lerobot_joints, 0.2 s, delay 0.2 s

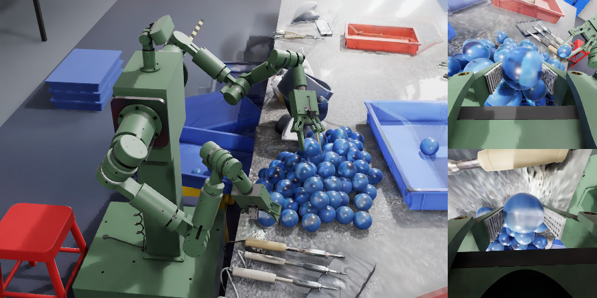R joints 144 -84 81 112 49 -132 -33, 427 -324 75, 30 42 -86, -95 23 -21, 58. L joints -147 -108 122 -73 -45 83 5, 569 -52 172, 18 -74 -65, -88 -42 24, 58. Camera 410 -1499 1141, -9 82 -56, 99 10 0
{"right_j1.pos": 143.5, "right_j2.pos": -83.9, "right_j3.pos": 81.4, "right_j4.pos": 111.8, "right_j5.pos": 49.2, "right_j6.pos": -131.6, "right_j7.pos": -33.4, "right_grip.pos": 68, "left_j1.pos": -147.2, "left_j2.pos": -107.6, "left_j3.pos": 122.1, "left_j4.pos": -73.3, "left_j5.pos": -45.4, "left_j6.pos": 82.8, "left_j7.pos": 5.1, "left_grip.pos": 68}

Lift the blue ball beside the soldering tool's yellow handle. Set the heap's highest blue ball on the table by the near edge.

{"right_j1.pos": 147.3, "right_j2.pos": -92.4, "right_j3.pos": 83.2, "right_j4.pos": 117.9, "right_j5.pos": 53.4, "right_j6.pos": -132.1, "right_j7.pos": -24.6, "right_grip.pos": 60, "left_j1.pos": -141.8, "left_j2.pos": -100.7, "left_j3.pos": 120.3, "left_j4.pos": -97.9, "left_j5.pos": -46.2, "left_j6.pos": 100.6, "left_j7.pos": -3.6, "left_grip.pos": 60}
